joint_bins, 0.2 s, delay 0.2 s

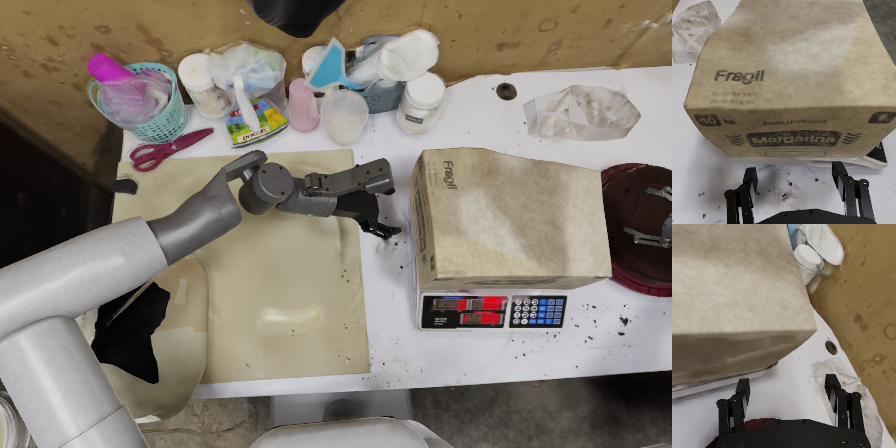R joints 93 84 -124 -41 81 -56 80, 398 -569 242, 63 65 -42, 75 -37 55, 72. L joints -104 27 115 -90 -88 13 -30, 431 -112 240, 1 -83 -56, -100 -3 3, 72. Camera 174 8 975, 31 -2 -95, -7 -100 0

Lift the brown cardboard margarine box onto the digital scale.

done
